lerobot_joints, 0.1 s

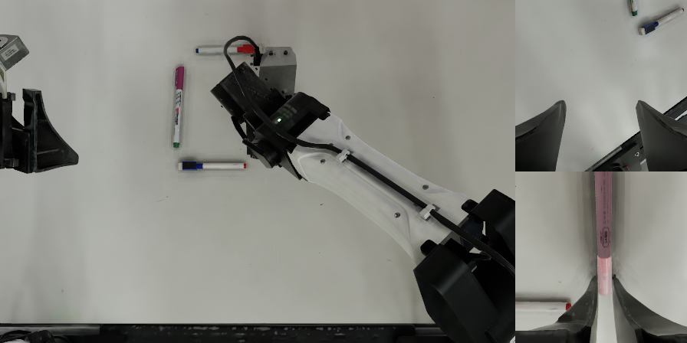R joints 43 122 89 -38 15 39, 342 -13 18, 40 3 -92, 3 -100 -2, 12. L joints 13 93 71 -59 35 23, 299 290 130, 27 -53 -80, -28 -84 46, 67. Camera 151 5 752, 19 0 -98, 0 -100 0
{"right_j1.pos": 43.4, "right_j2.pos": 122.2, "right_j3.pos": 88.5, "right_j4.pos": -38.5, "right_j5.pos": 14.6, "right_j6.pos": 39.5, "right_grip.pos": 14, "left_j1.pos": 13.4, "left_j2.pos": 92.9, "left_j3.pos": 71.3, "left_j4.pos": -59.4, "left_j5.pos": 35.0, "left_j6.pos": 23.0, "left_grip.pos": 80}

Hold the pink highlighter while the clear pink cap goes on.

{"right_j1.pos": 42.8, "right_j2.pos": 122.5, "right_j3.pos": 89.3, "right_j4.pos": -39.6, "right_j5.pos": 16.2, "right_j6.pos": 39.9, "right_grip.pos": 0, "left_j1.pos": 13.4, "left_j2.pos": 92.9, "left_j3.pos": 71.3, "left_j4.pos": -59.4, "left_j5.pos": 35.0, "left_j6.pos": 23.0, "left_grip.pos": 80}
